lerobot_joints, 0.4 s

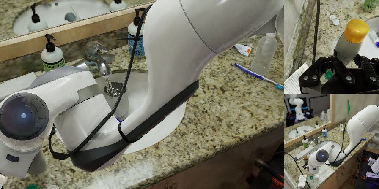R joints 26 21 10 -110 -57 140 -88, 615 341 136, 58 -19 -79, -30 -96 1, 44. Camera 82 532 771, 47 -53 -71, -75 -66 0
{"j1.pos": 26.4, "j2.pos": 21.1, "j3.pos": 9.6, "j4.pos": -109.6, "j5.pos": -56.6, "j6.pos": 140.2, "j7.pos": -87.7, "grip.pos": 49}

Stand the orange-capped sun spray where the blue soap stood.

{"j1.pos": 31.4, "j2.pos": 17.4, "j3.pos": 4.2, "j4.pos": -118.0, "j5.pos": -90.4, "j6.pos": 146.9, "j7.pos": -67.0, "grip.pos": 4}
